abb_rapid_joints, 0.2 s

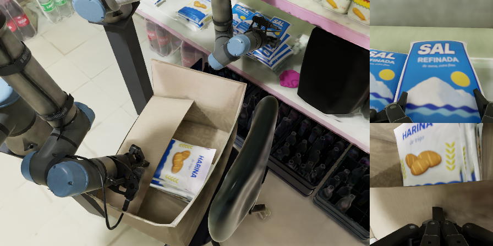R joints -90 -113 -146 4 126 15, 386 -287 348, 20 58 -79, -14 -78 -61, 0. L joints -76 -166 -99 39 137 -38, 614 515 173, 29 82 -50, 94 -34 0, 74. Camera 714 -615 1222, -25 48 -84, 94 33 -9
T_ROB_R: MoveAbsJ [-90.5,-113.0,-146.5,3.6,125.6,15.3], vmax, fine, tool0;
T_ROB_R: g_MoveTo 0.0;
T_ROB_L: MoveAbsJ [-76.1,-166.1,-98.9,38.5,136.5,-37.9], vmax, fine, tool0;
T_ROB_L: g_MoveTo 74.3;

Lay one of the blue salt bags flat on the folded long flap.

T_ROB_R: g_MoveTo 0.3;
T_ROB_L: MoveAbsJ [-76.3,-166.0,-99.2,38.5,136.7,-38.2], vmax, fine, tool0;
T_ROB_L: g_MoveTo 35.6;
